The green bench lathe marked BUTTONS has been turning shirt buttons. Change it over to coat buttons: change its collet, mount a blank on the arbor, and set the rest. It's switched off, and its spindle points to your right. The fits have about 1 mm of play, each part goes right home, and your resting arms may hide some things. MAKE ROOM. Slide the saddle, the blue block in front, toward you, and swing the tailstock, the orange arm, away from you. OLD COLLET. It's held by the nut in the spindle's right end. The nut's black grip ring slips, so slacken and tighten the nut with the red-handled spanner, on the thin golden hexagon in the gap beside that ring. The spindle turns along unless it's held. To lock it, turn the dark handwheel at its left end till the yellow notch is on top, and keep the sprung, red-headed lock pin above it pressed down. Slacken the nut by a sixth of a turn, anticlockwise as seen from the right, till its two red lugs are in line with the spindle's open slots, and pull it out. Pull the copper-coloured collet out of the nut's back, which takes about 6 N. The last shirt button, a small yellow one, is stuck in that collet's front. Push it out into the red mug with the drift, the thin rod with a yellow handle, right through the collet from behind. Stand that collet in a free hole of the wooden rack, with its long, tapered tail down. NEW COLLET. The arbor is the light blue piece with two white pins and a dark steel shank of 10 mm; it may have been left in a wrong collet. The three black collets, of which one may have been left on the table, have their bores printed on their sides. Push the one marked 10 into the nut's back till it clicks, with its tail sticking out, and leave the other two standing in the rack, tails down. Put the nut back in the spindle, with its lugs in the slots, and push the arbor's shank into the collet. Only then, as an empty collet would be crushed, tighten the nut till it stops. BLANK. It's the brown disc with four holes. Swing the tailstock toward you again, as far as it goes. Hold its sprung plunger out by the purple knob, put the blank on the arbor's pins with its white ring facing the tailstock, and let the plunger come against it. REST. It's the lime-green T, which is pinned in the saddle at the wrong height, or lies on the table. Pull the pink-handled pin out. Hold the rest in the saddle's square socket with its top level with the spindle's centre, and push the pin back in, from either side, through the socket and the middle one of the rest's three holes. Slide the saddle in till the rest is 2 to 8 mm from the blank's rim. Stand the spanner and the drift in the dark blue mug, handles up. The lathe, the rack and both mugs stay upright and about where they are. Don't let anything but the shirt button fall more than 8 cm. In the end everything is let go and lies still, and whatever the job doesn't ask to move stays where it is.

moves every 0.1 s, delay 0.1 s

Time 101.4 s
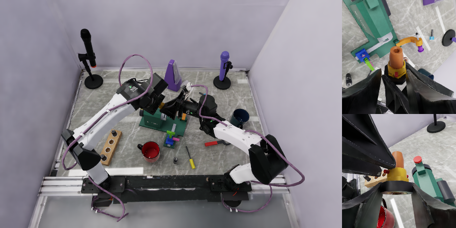C560 R493678364406501535533534588046 L486675364499583556553453571041

L499505509
L499504508
L498507507
L497509507
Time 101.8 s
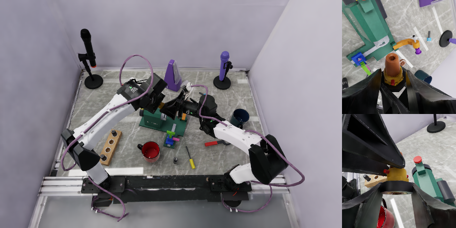C560 R493678364406501535533534588046 L486677367500582557552451570041

L498509506
L498507505
L499505503
L499503501
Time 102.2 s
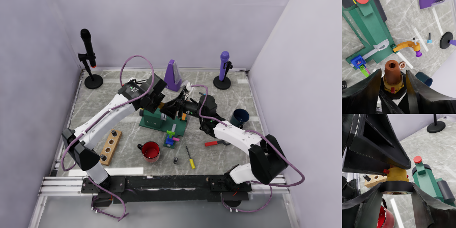C560 R493678364406501535533534588046 L486679368500582558552451569041

L498503500
L498503500
L498503500
L498503500
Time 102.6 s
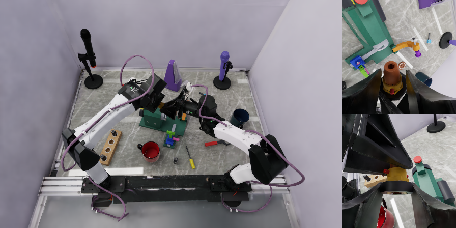C560 R493678364406501535533534588046 L486679369501582558553451569041

hold
hold
hold
hold
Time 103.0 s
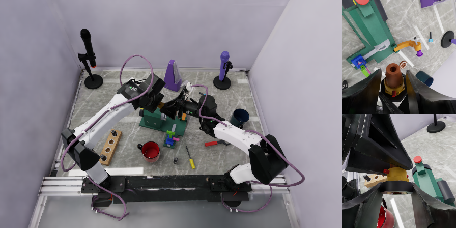C560 R493678364406501535533534588046 L486680369502582557553451569041

hold
hold
L500500500501499501460
L499500500501499501460
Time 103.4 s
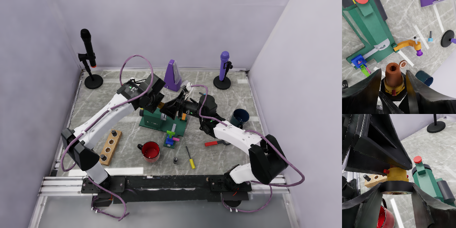C560 R493678363406501535533534588046 L486680369502582557553451569034

L499500500500499501473
L499500500500499501472
L499500500500499501472
hold
L499500500500499501514
L499500500500499501508
L498500500500499501508
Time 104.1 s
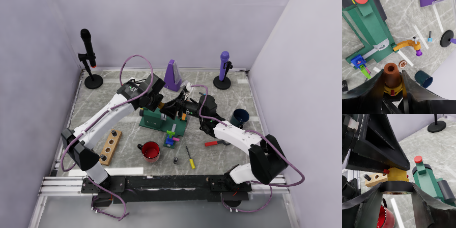C560 R493678363406501534533534588046 L486680369502582557553451569033

L498499500
L497499501
L498499501
L498498501
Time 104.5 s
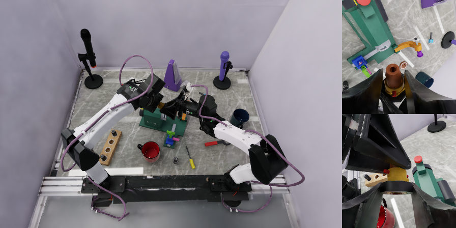C560 R493678363406501534533534588046 L485680369501582557553452570036

L498498501
L498498501501500499464
L498498501501500499464
L498499501500500500477
L498499501500500500478
